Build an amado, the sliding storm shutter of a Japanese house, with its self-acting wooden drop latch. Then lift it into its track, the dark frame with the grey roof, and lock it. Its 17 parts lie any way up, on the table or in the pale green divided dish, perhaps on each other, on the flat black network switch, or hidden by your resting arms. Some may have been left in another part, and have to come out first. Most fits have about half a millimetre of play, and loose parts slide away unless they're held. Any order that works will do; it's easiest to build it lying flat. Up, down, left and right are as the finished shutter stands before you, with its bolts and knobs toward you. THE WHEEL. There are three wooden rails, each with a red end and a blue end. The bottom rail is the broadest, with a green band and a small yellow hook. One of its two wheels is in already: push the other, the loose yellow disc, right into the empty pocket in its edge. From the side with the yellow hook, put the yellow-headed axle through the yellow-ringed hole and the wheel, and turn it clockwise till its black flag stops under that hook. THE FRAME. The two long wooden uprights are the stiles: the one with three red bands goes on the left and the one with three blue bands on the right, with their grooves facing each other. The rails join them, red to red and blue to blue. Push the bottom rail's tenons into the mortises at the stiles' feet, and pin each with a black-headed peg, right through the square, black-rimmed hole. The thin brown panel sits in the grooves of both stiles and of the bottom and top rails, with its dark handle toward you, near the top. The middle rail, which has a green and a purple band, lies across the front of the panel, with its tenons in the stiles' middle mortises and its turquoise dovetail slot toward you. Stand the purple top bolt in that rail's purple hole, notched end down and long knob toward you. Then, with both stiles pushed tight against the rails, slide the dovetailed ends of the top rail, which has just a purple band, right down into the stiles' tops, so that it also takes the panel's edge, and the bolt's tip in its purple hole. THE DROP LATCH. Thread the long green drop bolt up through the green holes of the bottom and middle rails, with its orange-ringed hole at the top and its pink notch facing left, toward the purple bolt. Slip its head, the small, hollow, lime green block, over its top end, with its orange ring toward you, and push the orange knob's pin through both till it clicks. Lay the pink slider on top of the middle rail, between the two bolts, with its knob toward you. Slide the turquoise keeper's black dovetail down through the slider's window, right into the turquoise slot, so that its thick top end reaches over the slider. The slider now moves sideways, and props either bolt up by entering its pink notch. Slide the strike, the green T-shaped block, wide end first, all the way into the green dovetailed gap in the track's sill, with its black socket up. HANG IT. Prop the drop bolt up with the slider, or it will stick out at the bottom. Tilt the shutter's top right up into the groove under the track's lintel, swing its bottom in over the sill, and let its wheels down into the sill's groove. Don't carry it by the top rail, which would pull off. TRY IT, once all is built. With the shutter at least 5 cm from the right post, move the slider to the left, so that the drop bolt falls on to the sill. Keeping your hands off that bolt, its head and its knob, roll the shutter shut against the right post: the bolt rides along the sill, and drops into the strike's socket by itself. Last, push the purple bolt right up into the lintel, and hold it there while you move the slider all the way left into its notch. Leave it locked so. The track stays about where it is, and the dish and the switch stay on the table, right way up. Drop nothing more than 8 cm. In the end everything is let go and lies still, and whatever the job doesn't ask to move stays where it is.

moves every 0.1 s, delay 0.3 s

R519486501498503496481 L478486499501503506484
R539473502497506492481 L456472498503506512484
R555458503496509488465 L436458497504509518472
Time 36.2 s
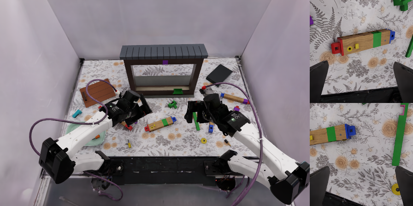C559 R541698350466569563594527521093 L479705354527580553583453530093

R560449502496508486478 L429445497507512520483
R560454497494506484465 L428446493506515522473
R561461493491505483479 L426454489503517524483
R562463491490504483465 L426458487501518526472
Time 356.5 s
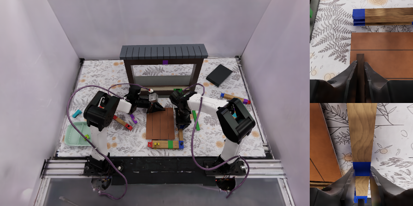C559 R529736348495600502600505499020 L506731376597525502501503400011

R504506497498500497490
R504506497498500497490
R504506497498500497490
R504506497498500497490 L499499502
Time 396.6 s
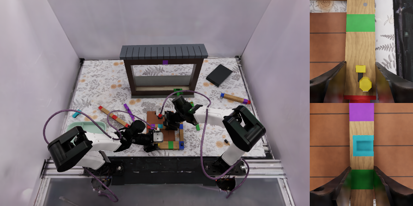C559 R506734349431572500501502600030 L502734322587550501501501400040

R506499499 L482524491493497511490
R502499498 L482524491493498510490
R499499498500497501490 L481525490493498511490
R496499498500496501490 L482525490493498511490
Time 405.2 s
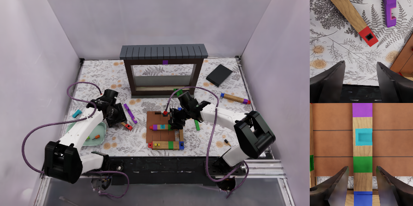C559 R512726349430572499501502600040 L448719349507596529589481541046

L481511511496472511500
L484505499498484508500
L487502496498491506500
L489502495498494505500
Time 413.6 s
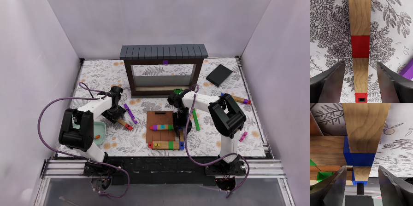C559 R529737338500597474600499499045 L438736361478596515556500583046

hold
L500499500500500500460
L500499500500500500460
L500500501500500500466
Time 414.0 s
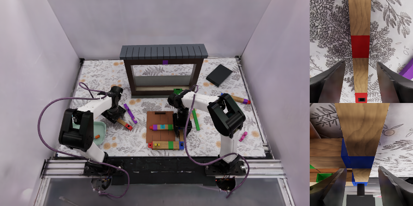C559 R529737338501596474600499498045 L438736361478596515556500583046

L500500501500500501481
L500500501500500501481
L500500501500500501481
hold
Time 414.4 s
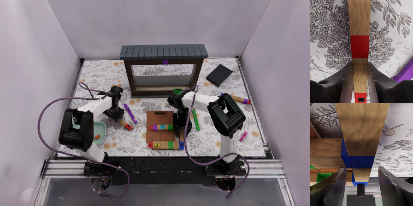C559 R529737338501596474600499498045 L438736361478596515556500583020

hold
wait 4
R500500501500500500460
R500500501500500500460
R500500501500500500465
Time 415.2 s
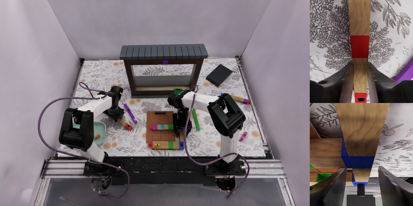C559 R529737338501596474600499498045 L438736361478596515556500583020

R500500501500500500481
R500500501500500500481
R500500501500500500481
R500502502501499500490
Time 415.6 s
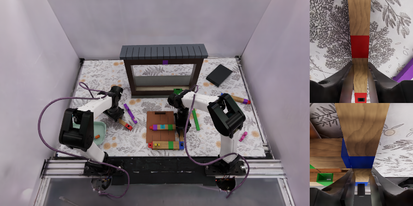C559 R529737338501596473600499498020 L438736361478596515556500583020

R500505504502499500490
R500505504
R500507506503500499490
R500509508504500499490
R500510508504500499490
R500509508503499500490
R500509507503499500490
R500509507503499500490
R499509507503499500490
R499509507503499500490
R500509506503499499490
R500509505503499499490
R500509506503499499490
R501509506503499499490 L501487499
R501509506503500499490 L502473499
R501509506503500499490 L515460493500510499490
R501509506503499499490 L530453485500519497490
R501509506503499499490 L545457473499531497490
R501509506503499499490 L552464465497539497490
R501509506503499499490 L556480461495544498490
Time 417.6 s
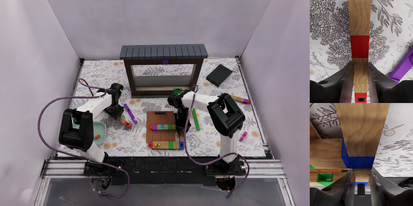C559 R529737338501596473600499498020 L439730362476596517558501581020

R501509506503499499490 L557491461495546498490
R501509506503499499490 L556504463495545497490
R501509506503499499490 L556512466496544496490
R501509506503500499490 L547519471496537496490
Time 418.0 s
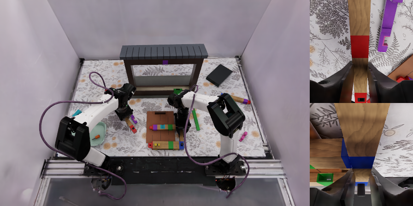C559 R529737338501596473600499498020 L454720355482595525583501555020

R501509506503499499490 L541526475497532496490
R501509506503499499490 L529531483496522496490
R500509506503499499490 L521532488496516495490
R501509506503499499490 L515532492497510494490
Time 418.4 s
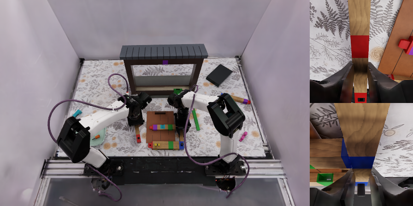C559 R529737338501596473600499498020 L469722346491595529598504517020

R501509506503499499490 L512531494497507494490
R501509506503500499490 L511523495498505494490
R501509506503500499490 L512515495497505494490
R501509506503499499490 L512508495498504494490
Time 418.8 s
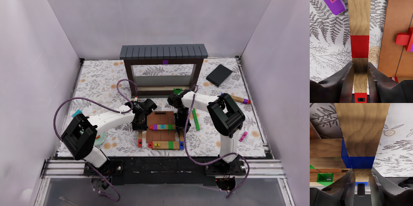C559 R529737338501596473600499498020 L473731343494596528600505504020

R501509506503499499490 L510505493497504494490
R500509506503499499490 L508505492496504495490
R501509506503499499490 L507506491496504495490
R501509506503500499490 L506505492496503496490
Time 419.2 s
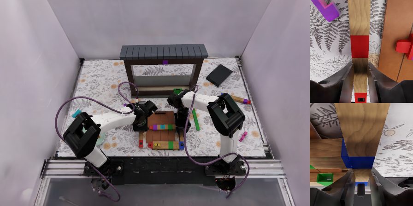C559 R529737338501596473600499498020 L474733344495595529600504503020

R501509506503500499490 L504503494497502497490
R501509506503499499490 L504500497
R500509506503499499490 L502500499
R500509506503499499490
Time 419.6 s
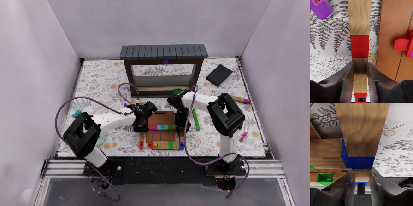C559 R529737338501596473600499498020 L475735343498596527600502501020

R501509506503500499490
R501509506503500499490
R501509506503500500490
R500509506503499500490 L501500501
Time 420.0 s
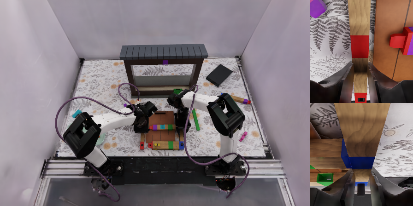C559 R529737338501596473600499498020 L476735342500597526600500500020

R500509506503499499490 L504500501
R500509505503499499490 L506501501
R500509506503499500490 L508501502
R501509506503500500490 L507500504
R501509506503500500490 L507498505
R500509505503499499490 L506498505
